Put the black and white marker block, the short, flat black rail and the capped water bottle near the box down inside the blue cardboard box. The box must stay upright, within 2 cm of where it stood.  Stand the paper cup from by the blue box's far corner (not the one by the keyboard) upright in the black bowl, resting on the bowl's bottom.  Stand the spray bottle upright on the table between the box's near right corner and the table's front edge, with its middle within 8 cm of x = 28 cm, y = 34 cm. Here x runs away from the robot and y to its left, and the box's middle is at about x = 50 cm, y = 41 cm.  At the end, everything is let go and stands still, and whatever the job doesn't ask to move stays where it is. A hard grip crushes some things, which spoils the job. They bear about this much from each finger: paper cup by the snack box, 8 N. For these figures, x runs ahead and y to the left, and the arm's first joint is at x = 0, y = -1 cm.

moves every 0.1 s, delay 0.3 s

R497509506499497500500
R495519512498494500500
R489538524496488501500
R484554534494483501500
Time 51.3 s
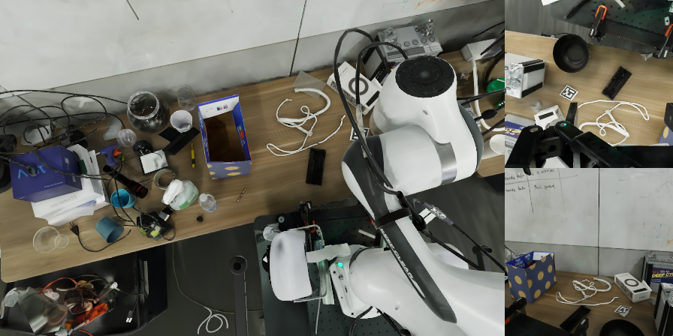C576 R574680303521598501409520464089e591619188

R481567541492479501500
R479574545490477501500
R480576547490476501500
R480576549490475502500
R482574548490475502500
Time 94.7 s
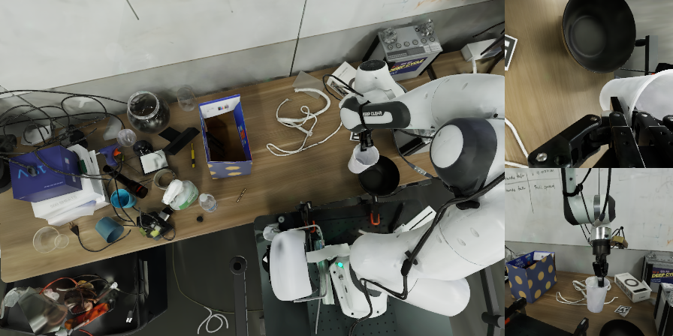C576 R610776332525590464516460410009e603624284

R522543493507486502500
R507550497507492503500
R500553500508497503500
R498546502507499502500e505529527
R499538505507500501500e501526524
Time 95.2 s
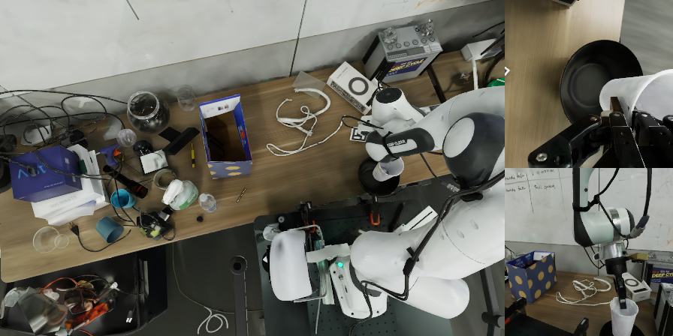C576 R625788328531592475537465414009e609627285

R500523508505500499500
R500511509504500499500
R500503509504500498500
R501500507504500498500
R501499505503500498500
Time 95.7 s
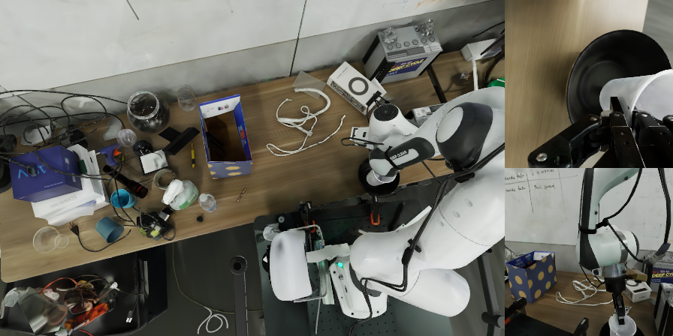C576 R624801327528594479538469413009e612635292

R501500504503500499500
R500500503
R500500502
hold
hold
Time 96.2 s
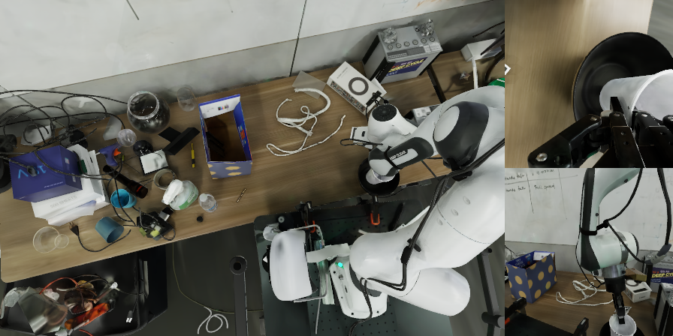C576 R624801329529594482538471412009e611636293

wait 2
R503506500
R507513501
R506518501
R504522502
R501519503
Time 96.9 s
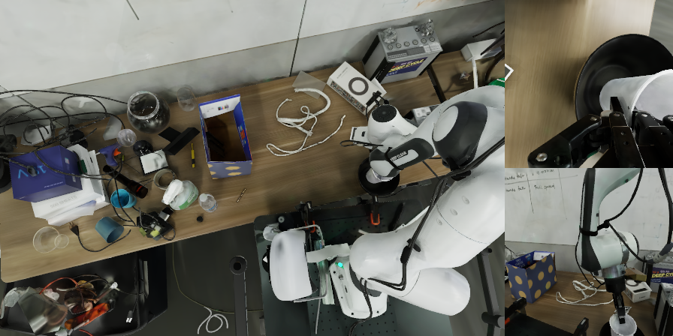C576 R625802329529594482538472412009e611637294

R500513503
R500508504
R500504503
R500502503
R500502502
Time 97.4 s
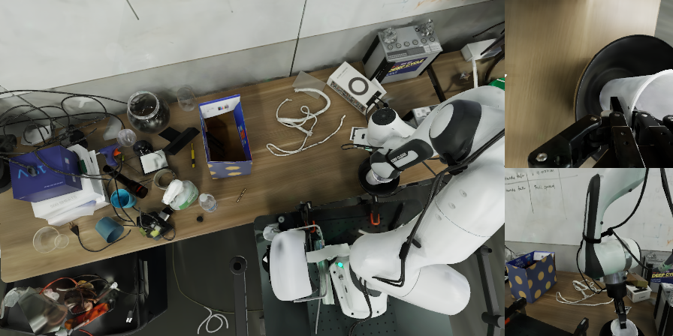C576 R626807329529594482538471412009e612640296

R500502501
R500502501
hold
hold
R500500500500500500519
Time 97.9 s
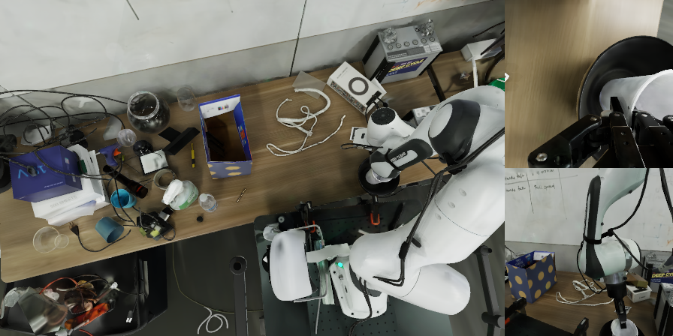C576 R626807329529594482538472412009e612641296

R500499500500500500519
R500498500500500500515
R500498500500500500506
hold
hold
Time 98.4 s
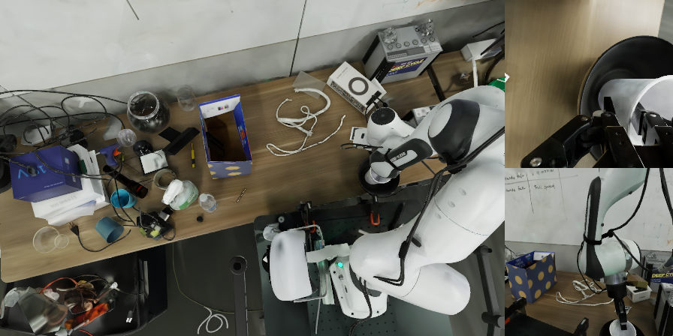C576 R626808329529594482538472412028e612641297

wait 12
R499500498
R499500498
R499500498
R499500498
R499500498
hold
hold
hold
hold
hold
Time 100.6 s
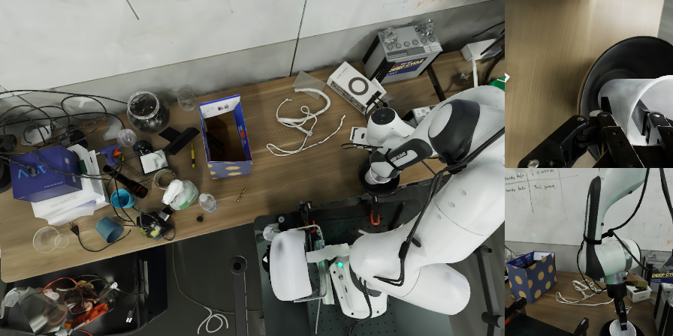C576 R626807329529594482538472412028e612639295

R500488500
R500476501
R500463501
R501454500500502499500
R502454500503511499500
R502458500506519499500
R502469502509530499500
R502478504511538498500
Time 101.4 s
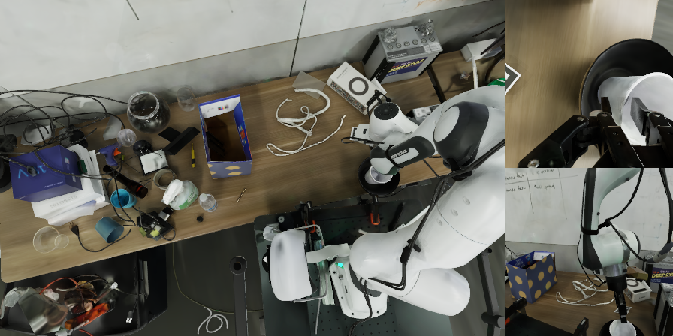C576 R625796332528595484532475409028e611633290

R500490509513544499540
R498498513514546500540
R498505517514548500540
R500508519514548500540
R502510522513549501537
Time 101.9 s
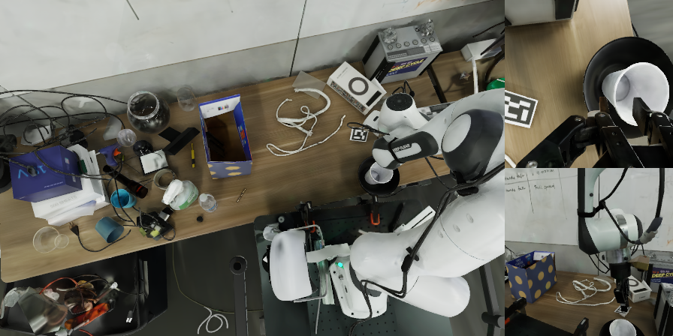C576 R625788334523596485490487401042e609627285

R502513524512549501527
R502515526511549501518
R502517527510549501508
R502518528509549501500
R502519528508549502500
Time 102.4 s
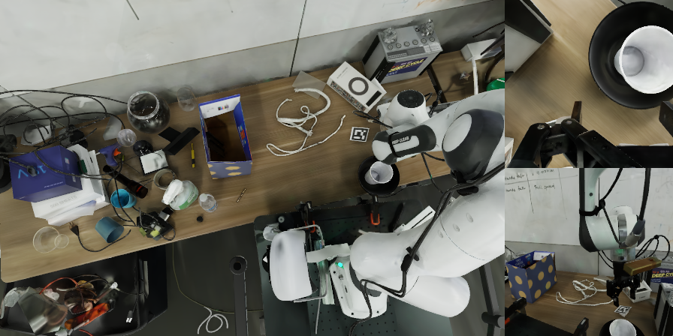C576 R624789340513599489430501429089e609628286

R502519528507550502500
R502519528506550502500
R502519528505550503500
R502519528505549503500
R502519528504549503500
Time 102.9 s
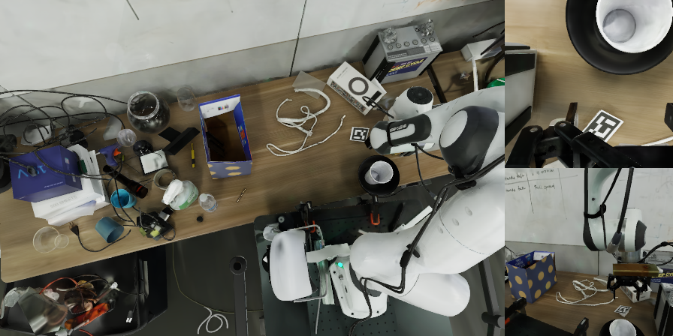C576 R623791347504600493401503485089e610631289

R502519527503550504500
R501519527501550505500
R500519528501550505500
R500519528500549506500
R499520528499549506500
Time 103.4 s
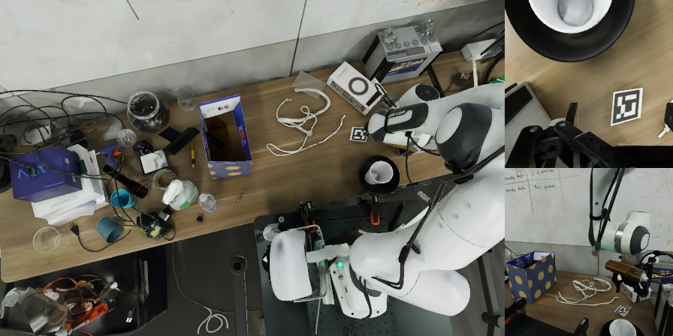C576 R623794354496600497409498541089e611634292

R499520527498550507500e500524519
R499521525497550507500
R499523522495549508500
R500525519494549508500
R501528514493549509500
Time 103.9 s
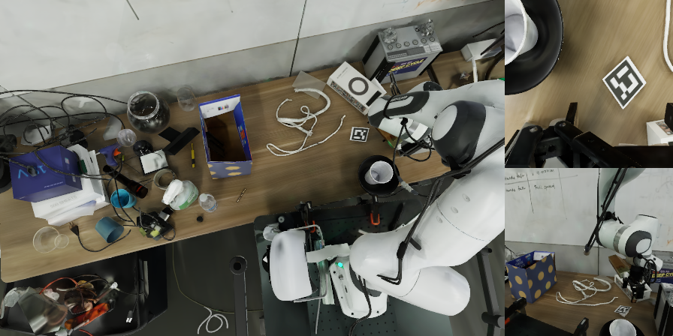C576 R622796362488599503452491587089e612639295

R502530511492548510500
R502529508492541509500
R502527507493534508500
R502521506495522506500
R502516505496513504500
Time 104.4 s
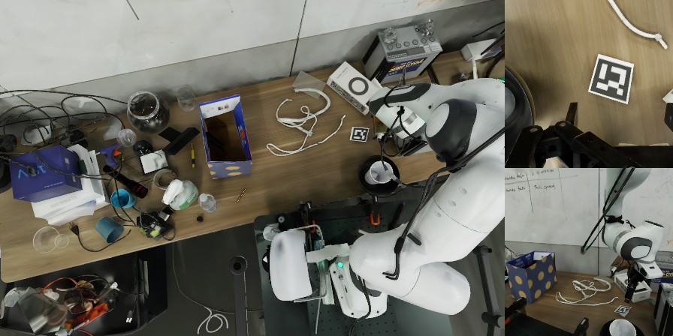C576 R622802366480598507510495599089e612644298

R502513504497507503500
R502511503498504502500
R502511502498503502500
R502511501498503502500
R502510501498502502500
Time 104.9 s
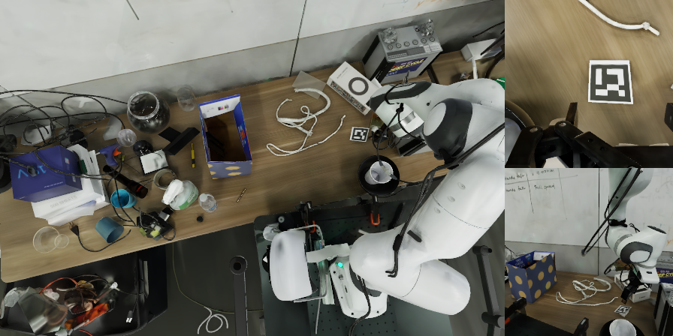C576 R622804367478597508527498596089e613647300

R503508501
R502505501
hold
hold
R499498500
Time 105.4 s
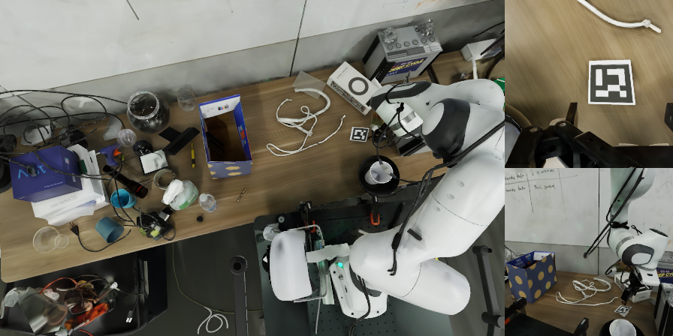C576 R623807367477597507530500596089e614649301

R499497499
R499497499
R499498499
R499498499
R499498499
R499498499
R499498499
R499498499
R499498499
R499498499
R499498499
R499498499
R499498498
R499499498
R500499498
hold
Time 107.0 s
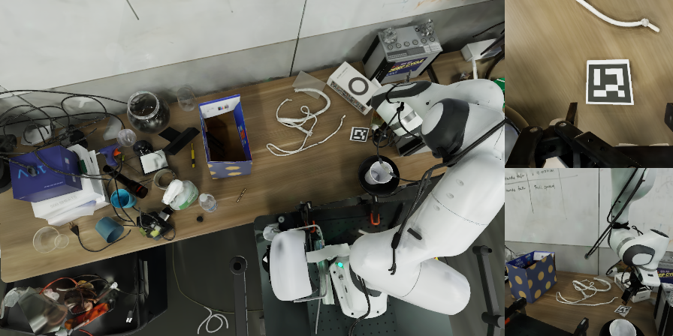C576 R623807368476597507529500596089e614650301

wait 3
R499512500
R498524499
R497539499
R497551501
R499554506
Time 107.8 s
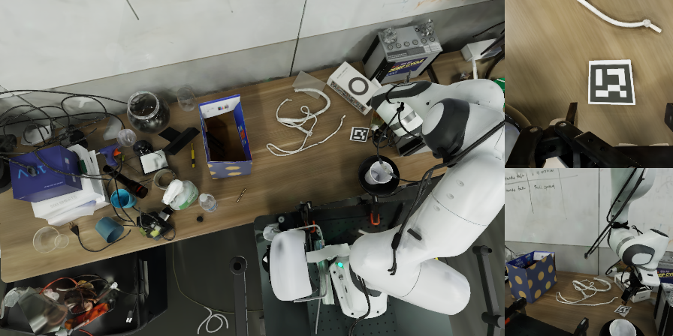C576 R622807366476597506529501596089e614651302

R501552510503500499500
R503539513503500499500
R504526514504500499500
R505516514504500499500
R504511513504499499500
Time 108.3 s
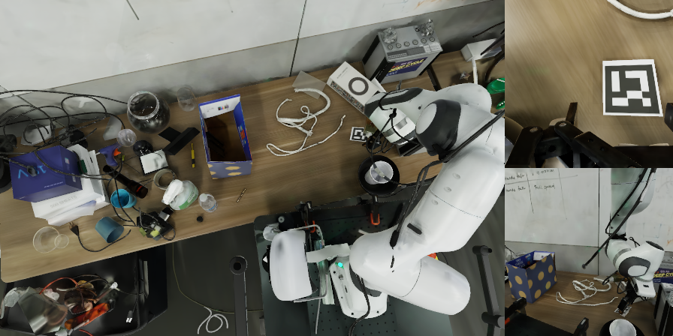C576 R620821363476597504530504595089e615658305

R503509511503499499500
R503510510503499499500
R502510507
R502509505
R501506502501500500460
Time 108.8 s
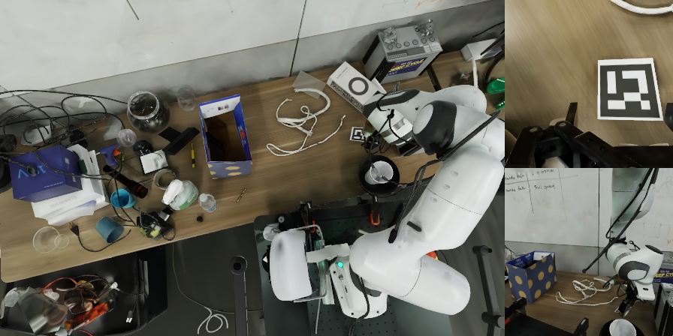C576 R621823365477597505530502595089e615662306

R501503501501500500460
R501500501500500500460
R501498500500500501460
R500497499500500501460
R499498498500500501460
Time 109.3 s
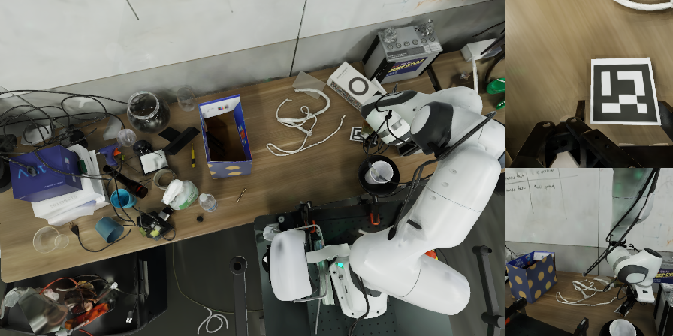C576 R621826367477597507530500596064e616665307

R499498498499500501460
R499498497
R498499498
R498499498
R498499498
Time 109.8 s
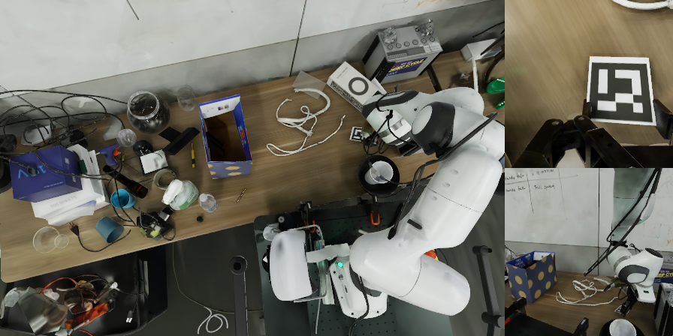C576 R622825367477597507530500595064e617665307

R499498498
R499498498
R500498499
R501498499
R501498500
R501498500
R501498500
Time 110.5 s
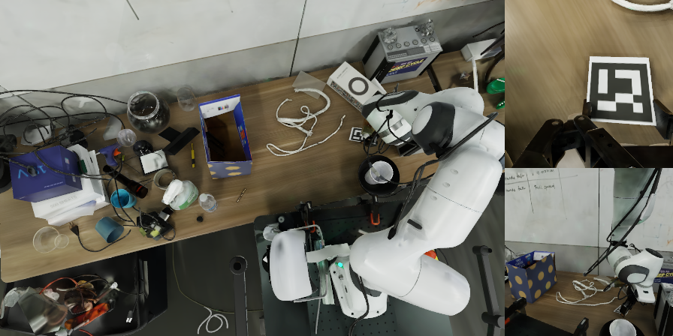C576 R621825367476597507530501596064e617665307

R501498500
R501498499
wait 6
R499488499
R500476499
R496452499503491498490
R492433498506483496490
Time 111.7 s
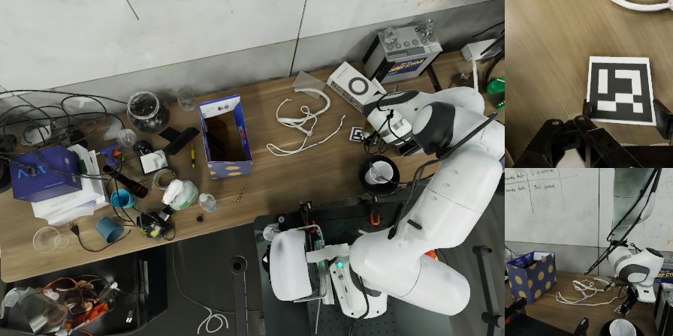C576 R621824367476597507530501595064e616661305

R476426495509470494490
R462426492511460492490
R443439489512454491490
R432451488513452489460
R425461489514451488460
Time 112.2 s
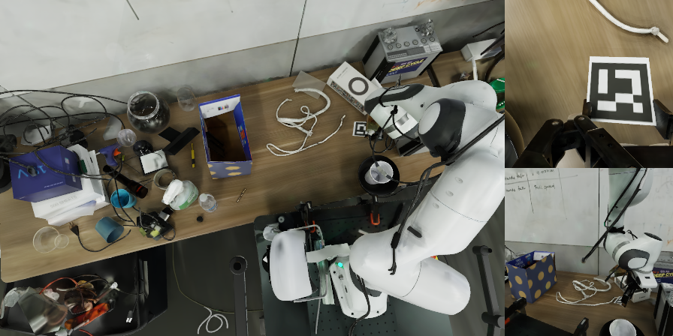C576 R617805368479597508507494600062e611649301

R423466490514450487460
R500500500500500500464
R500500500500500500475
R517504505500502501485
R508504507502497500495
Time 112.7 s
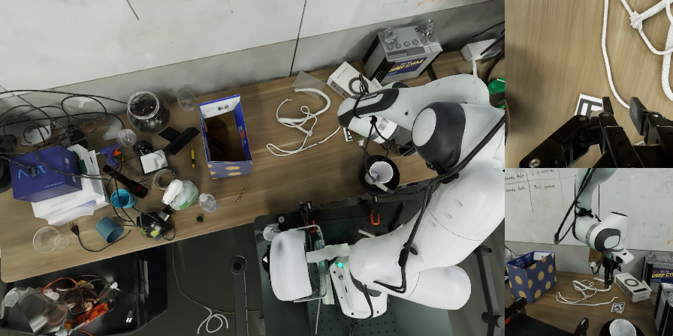C576 R591791364485598509459486590010e601635295

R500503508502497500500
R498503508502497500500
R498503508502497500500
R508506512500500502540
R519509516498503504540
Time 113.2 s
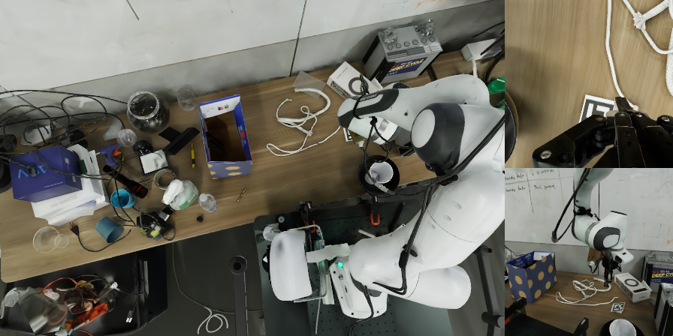C576 R595792363485599508461486591001e600634295

R540516524494509507540
R559522530491513509540
R562535532490517511540
R555547531489519511540
R533550525491516510540
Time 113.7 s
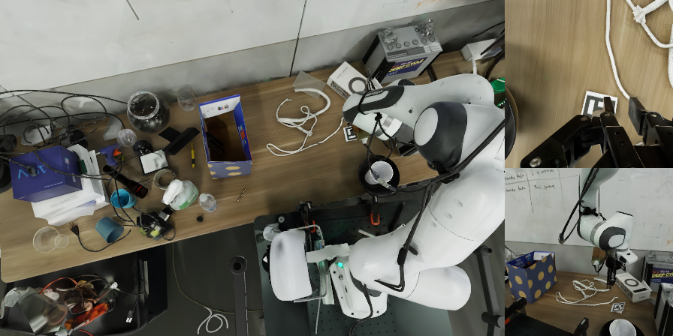C576 R605794367481598503468491594038e605639297

R513549521493513508536
R500536517496509505526
R496522515498506503516
R496510512499505502507
R497504511500504502500
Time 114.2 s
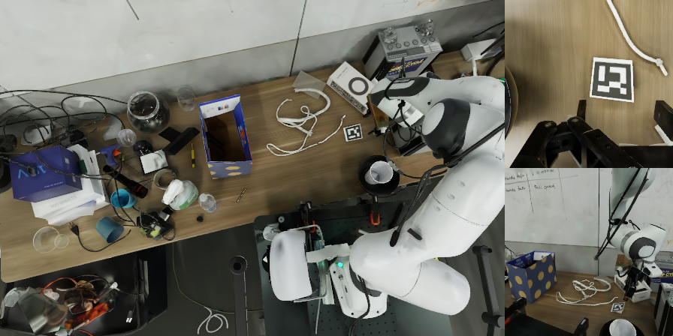C576 R617806370473596496482499598082e614650302

R498502509500503502500
R499503507500503501500
R499504505
R499504503
R499503501
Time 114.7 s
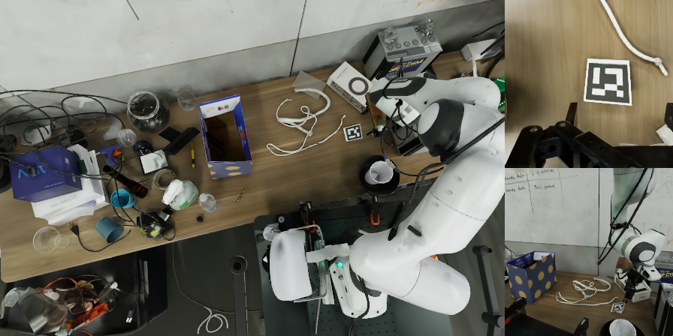C576 R617808373471596497485499599089e614654304

R500502501
hold
hold
hold
hold
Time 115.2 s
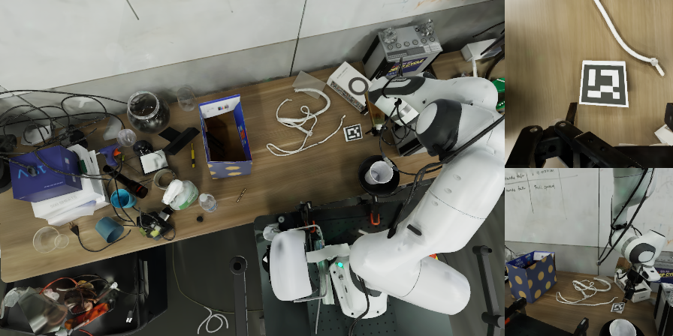C576 R616809374471596497486499599089e614656304

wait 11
R498510496500503500500
R496520492499505500500
R494534489499507500500
R494545488499508500500
R496547492500506499500
R498544498501504499500
R499531505502502499500
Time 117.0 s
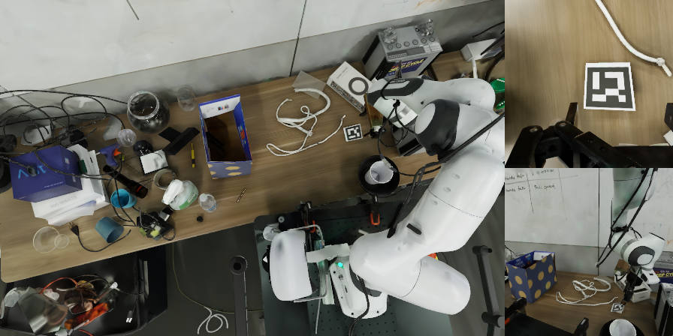C576 R615816370470595496492502600089e614660306

R500519509503502499500
R500510510503501499500
R499506508
R499506506
R499506506
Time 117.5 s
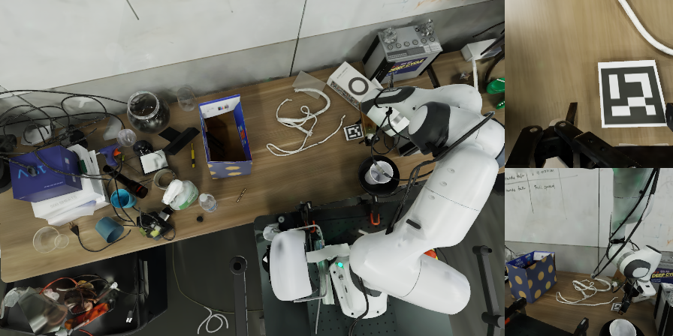C576 R615824369470595496493502600089e615666307

R499507505502501500460
R498506504501501500460
R499504502501501501460
R499501501500501501460
R500499501500500501460
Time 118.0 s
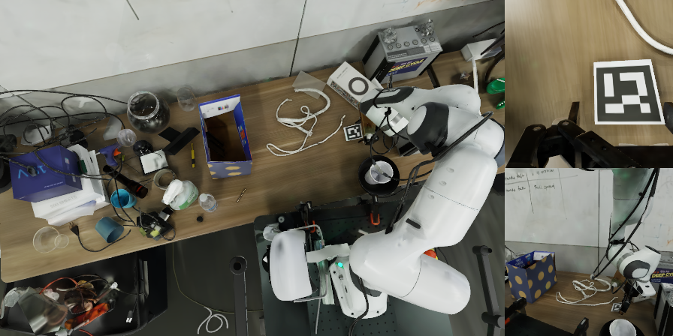C576 R614826370471596498494501600070e615667308

R500499500500500501460
R500499500500500501460
hold
hold
R500487499
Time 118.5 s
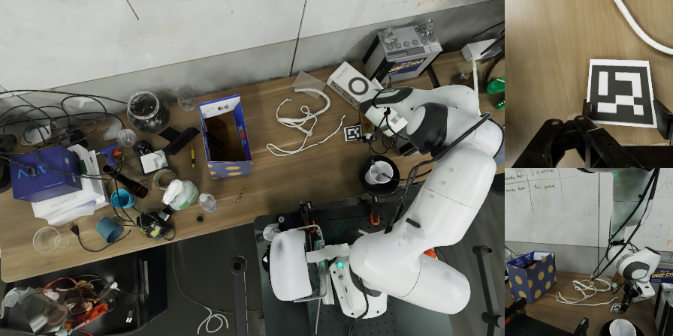C576 R614826370471596498494500600064e615667308

R500475499
R497453498502494499490
R494433496505487498490
R481419490509474496490
R470412484512463494490
R451422477514456492490
R436434472515452490490
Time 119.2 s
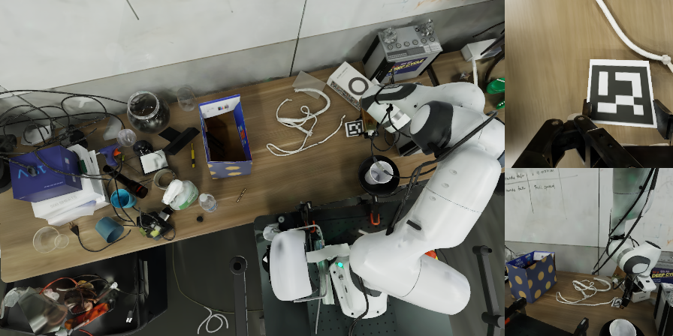C576 R612812375472596502482493598064e613657305

R426447469515451489490
R423454469514450487490
R423457471514450486490
R425456474514450486490
R426454476513451486490
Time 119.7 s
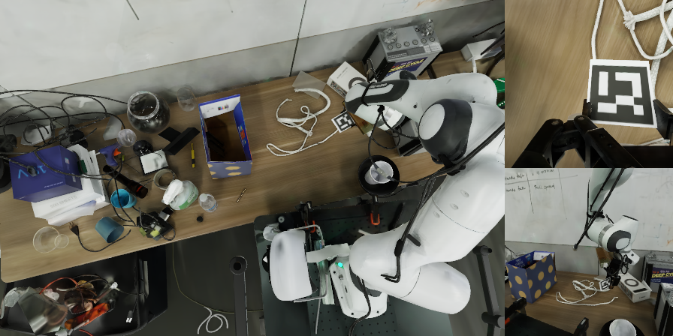C576 R588793373478597506435481573064e604640298

R429454478513451485490
R431454480513451484490
R433454482512451483490
R432454483511451483490
R432454484510451483490
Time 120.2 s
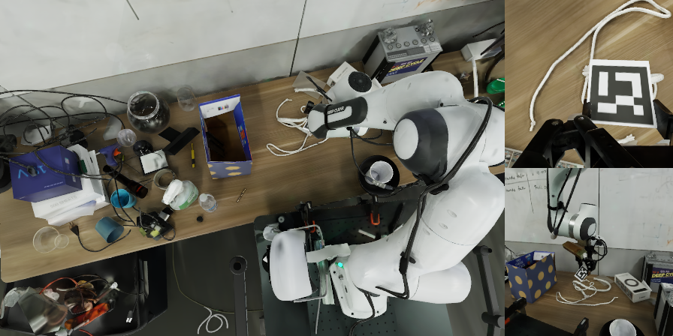C576 R555781367487599511403485518064e586629292

R434455484508451481490
R435455487508451480490
R434456491507452480490
R433458493507452479490
R430461495505452479490
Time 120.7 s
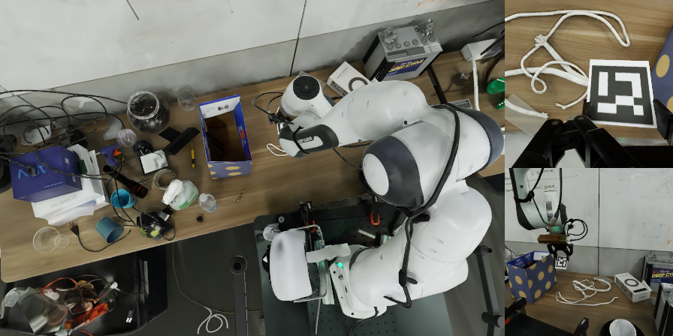C576 R523767362496598519410505457064e570623283

R427464495505452478490
R425468496503452478490e468509494
R422474497503452477490
R428488499502457479490
R435501502501462481490
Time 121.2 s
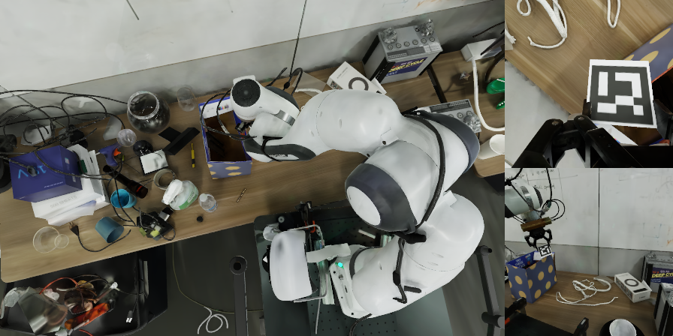C576 R491752357507596526460527412064e558623277

R456524506501473485490
R473541509501482489490
R488556510501489493490
R496562511501493495490
R497563511502495497490
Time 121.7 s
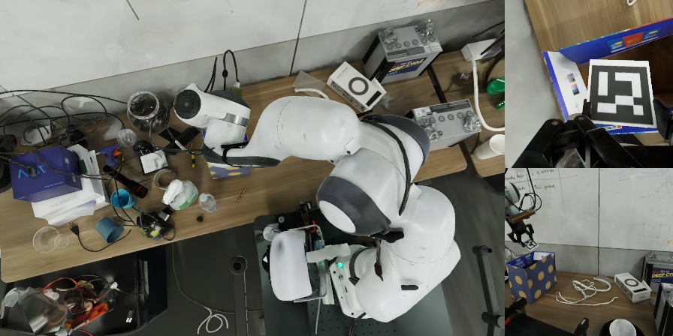C576 R471754354512595530498530405064e548630279

R495563510503496499490
R495559508503497499490
R497556507504498500490
R500549507504498500490
R504545507504498500490
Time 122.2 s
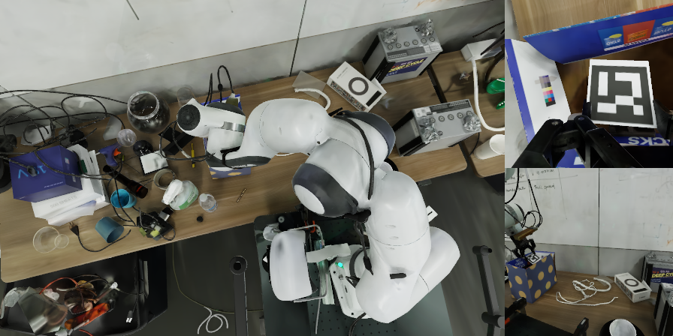C576 R472779355515595528504528404064e541643287

R506541507504498500490
R507539507504498500490
R506536507504498500490
R506533506504498500490
R504528506504498500490
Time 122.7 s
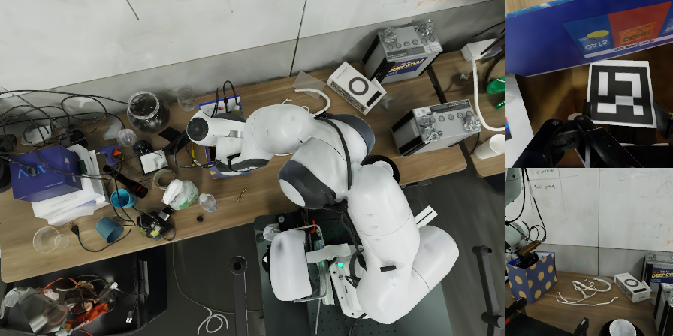C576 R475798355515595528504528404064e537655291

R503524506504498500490
R499514506504498500490
R497506506504498500490
R496499506504497500490
R496496505504497500490
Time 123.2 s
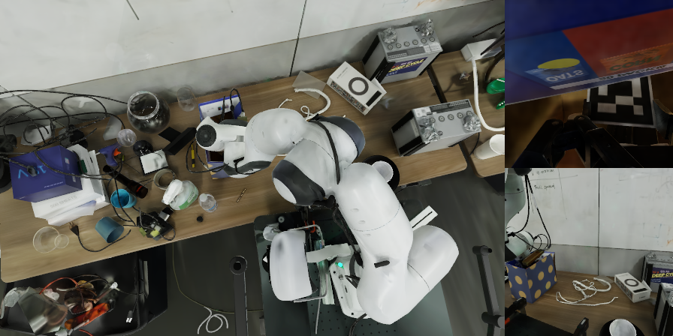C576 R479810355515595528503528404064e535662293

R496496505504497500490
R497496504503498499490
R498497503503498499490
R499497501
hold
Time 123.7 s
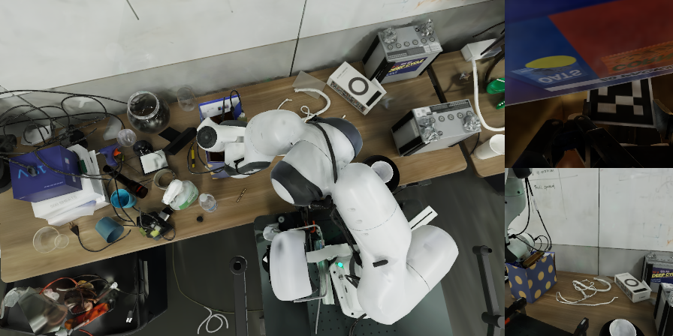C576 R478810356515594530504530405064e534663293

hold
R502498500499500500514
R502498500499500500512
R501498499499500500512
R501498499499500501505
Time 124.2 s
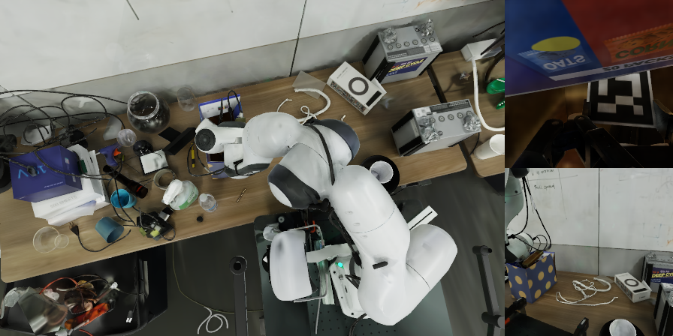C576 R477810357515593532506532405064e533663292

R501498499
R501498499
R502498499
R502499498
R501499496
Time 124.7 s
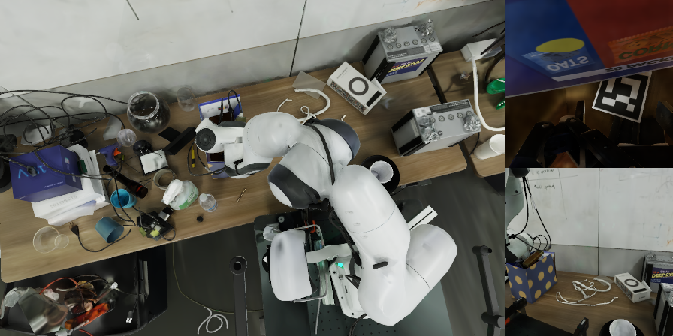C576 R477810357515593532505532405076e533663292

R501500496
R500500496
R500500497
hold
hold
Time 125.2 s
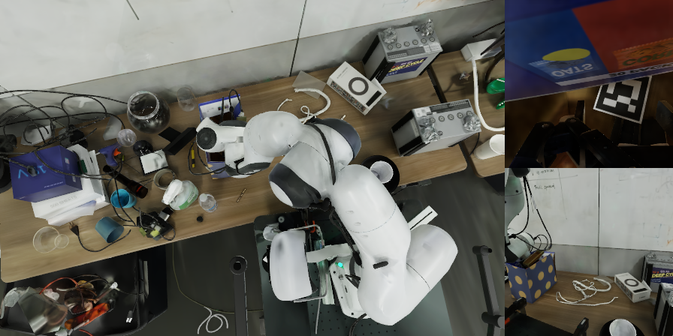C576 R477809357514594532505532405076e533663292

hold
hold
hold
hold
R496489500
